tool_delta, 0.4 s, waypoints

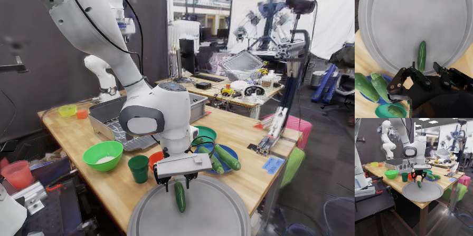R -22 458 421, -1 100 1, -99 -1 -16, 64. Camera 497, -2 44 90, 100 5 0

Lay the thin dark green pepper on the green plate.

R502495523500501500501
